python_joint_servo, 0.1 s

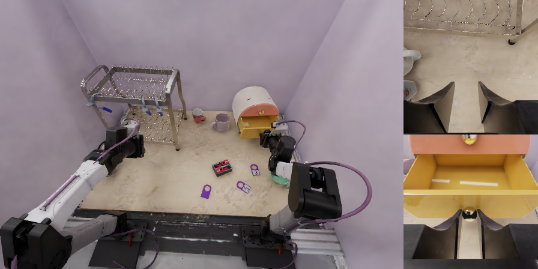R joints -12 93 36 49 -18 -2, 451 -346 151, 99 11 -13, 11 -99 0, 24. L joints -7 64 48 -25 -5 -4, 318 277 167, 75 -1 -66, -1 -100 0, 38. Camera -91 -47 801, 63 4 -78, 4 -100 -1
right.servo_j([-0.211, 1.625, 0.635, 0.862, -0.315, -0.031])
right.gripper.move(0.024)
left.servo_j([-0.116, 1.115, 0.844, -0.438, -0.081, -0.069])
left.gripper.move(0.038)

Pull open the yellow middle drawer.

right.servo_j([-0.234, 1.539, 0.561, 0.831, -0.325, -0.035])
right.gripper.move(0.017)
